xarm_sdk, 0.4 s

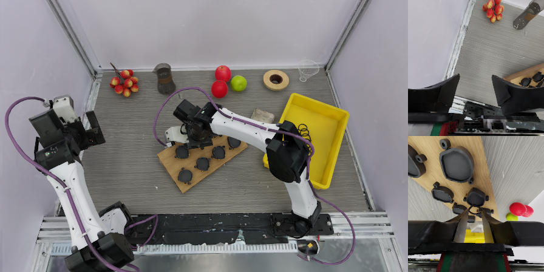R 304 31 107, 25 19 -95, 93 22 28, 36. L 235 406 253, 75 19 -63, 29 -96 5, 84. Camera -173 15 951, 50 1 -87, -1 -100 -2
right.set_servo_cartesian([303.7, 31.4, 106.7, 163.4, -7.1, 105.1])
right.set_gripper_position(365)
left.set_servo_cartesian([235.1, 405.7, 253.3, 175.5, -50.7, 20.2])
left.set_gripper_position(850)

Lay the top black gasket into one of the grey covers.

right.set_servo_cartesian([308.8, 41.6, 117.5, 160.6, -8.7, 105.5])
right.set_gripper_position(306)
left.set_servo_cartesian([234.9, 405.6, 253.1, 175.5, -50.7, 20.2])
